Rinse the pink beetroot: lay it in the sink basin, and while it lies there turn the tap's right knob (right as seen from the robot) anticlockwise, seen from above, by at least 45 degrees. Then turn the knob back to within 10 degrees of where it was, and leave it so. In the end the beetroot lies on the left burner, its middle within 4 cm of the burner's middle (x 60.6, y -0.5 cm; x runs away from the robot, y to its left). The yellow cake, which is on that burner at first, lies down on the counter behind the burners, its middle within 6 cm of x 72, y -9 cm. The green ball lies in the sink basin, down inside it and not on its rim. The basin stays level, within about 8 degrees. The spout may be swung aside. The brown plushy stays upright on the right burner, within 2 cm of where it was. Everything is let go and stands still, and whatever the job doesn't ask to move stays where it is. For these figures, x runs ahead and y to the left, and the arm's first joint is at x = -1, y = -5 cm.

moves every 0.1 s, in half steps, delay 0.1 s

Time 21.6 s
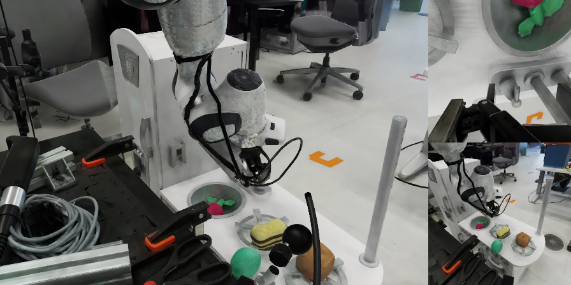C528 R522644469510591540441473576071e470502389

R523534522504500493500
R521534521502498493500
R519534522502498493500
R516534520500496494500
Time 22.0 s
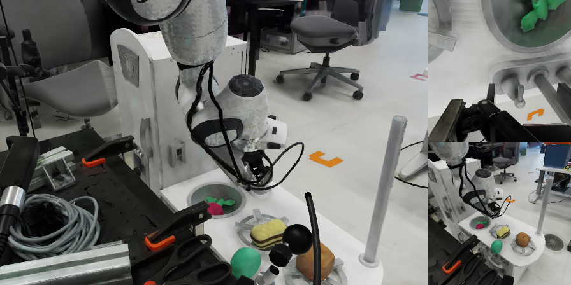C528 R524647470511590541442472576071e469507389

R514532519500496494500
R513528515501496496500
R511524509499496496500
R509520508
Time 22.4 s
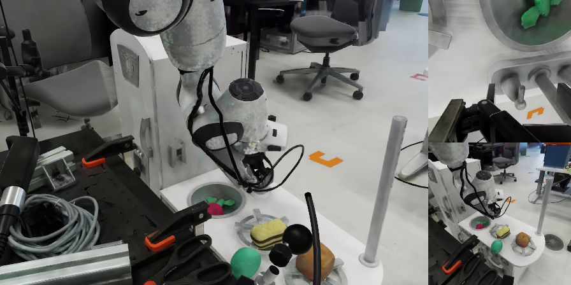C528 R525649472512590542442472576071e468510389

R508518506499496496500
R506516507499496496500
R506516505499496496500
R506516505
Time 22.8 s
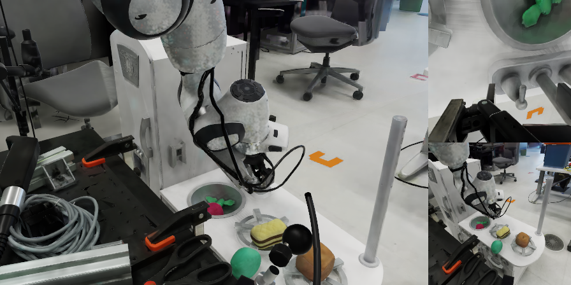C528 R526649473512590542441472576071e468511389

R505512503
R504508501
hold
hold
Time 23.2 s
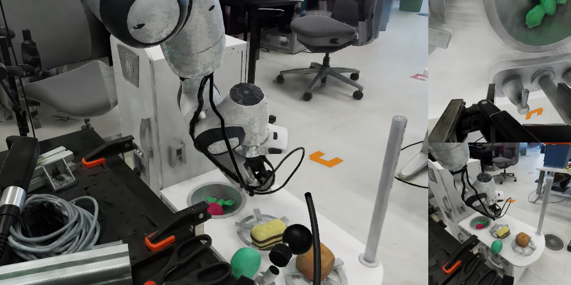C528 R526651473512590542440473575071e468513390

hold
R499496498
R498498499
R497498497
R497498497
R497498497
R497498497
R497498497
R498498499500500500460
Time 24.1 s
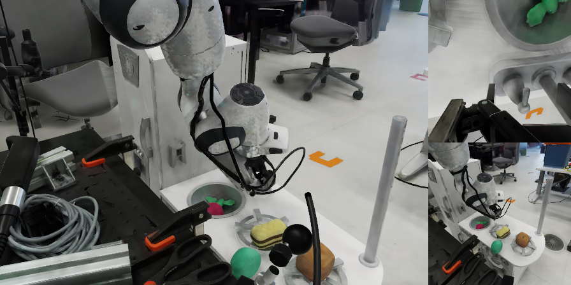C528 R527651473513590542440473575071e467514390

R498498499500500500460
R498498499500500500460
R498498499500500500460
R498496499500500500460
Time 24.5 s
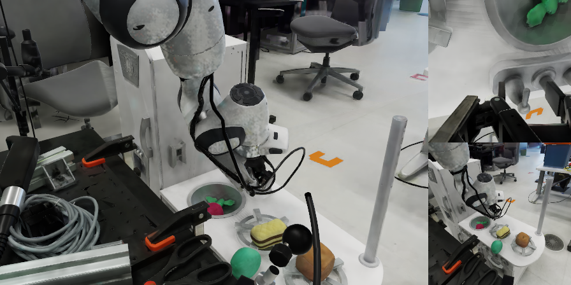C528 R526651473513590542440473575045e467514390

R499496498500500500469
R499496498500500500479
R500496500500500500488
R502496499
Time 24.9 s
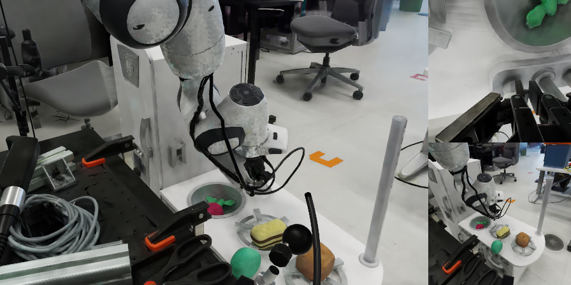C528 R526651473512590542440473575011e467514390

hold
hold
hold
hold
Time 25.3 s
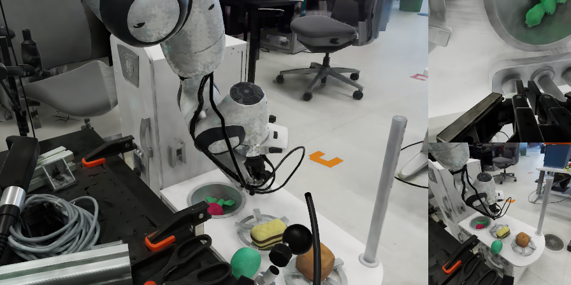C528 R526651473512590542440473575010e467513390

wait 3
R501500498499496496500
R501500496498490494500
R504498493497478488500
R506498492495466483500
R510498491494458481500
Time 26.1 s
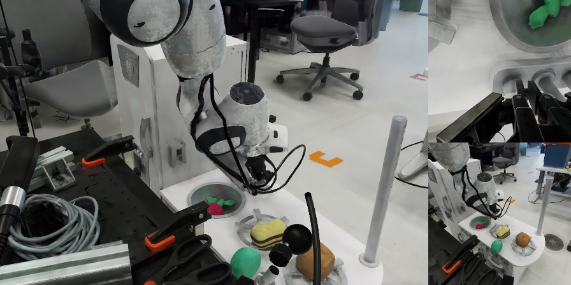C528 R526651473512590542435476572010e468513389

R510498493494456479500
R510496493496454478500
R509496495496452478500
R508498498496452478500
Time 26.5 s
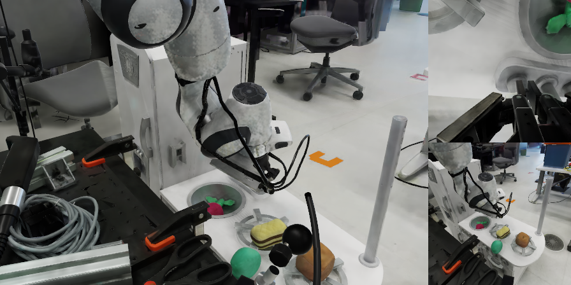C528 R528651471513590541419486556010e469513387

R507498502496452478500
R507498504496452478500
R508498506496452480500
R508498506496454480500
